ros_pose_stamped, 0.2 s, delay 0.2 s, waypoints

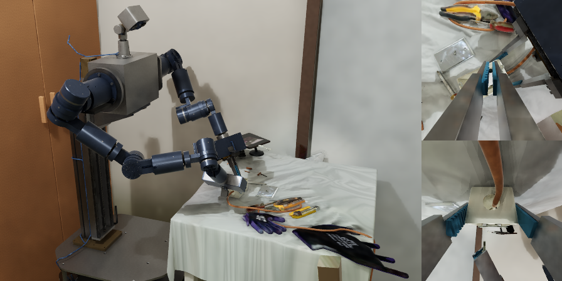R 500 -43 33, 7 76 -65, -100 9 0, 61. L 511 -28 96, 46 -22 -86, -50 -86 -5, 5. Camera 994 -1677 871, -32 88 -34, 94 34 0
right_pose: {position: {x: 0.5003, y: -0.0433, z: 0.0325}, orientation: {x: -0.610, y: 0.672, z: 0.283, w: 0.310}}
right_gripper: {position: 0.0607}
left_pose: {position: {x: 0.5114, y: -0.0282, z: 0.0964}, orientation: {x: 0.929, y: -0.258, z: 0.263, w: 0.046}}
left_gripper: {position: 0.0053}

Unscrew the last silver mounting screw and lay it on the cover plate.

right_pose: {position: {x: 0.4981, y: -0.0430, z: 0.0314}, orientation: {x: -0.616, y: 0.669, z: 0.282, w: 0.306}}
right_gripper: {position: 0.0526}
left_pose: {position: {x: 0.5245, y: -0.0083, z: 0.0978}, orientation: {x: 0.909, y: -0.311, z: 0.275, w: 0.029}}
left_gripper: {position: 0.0000}
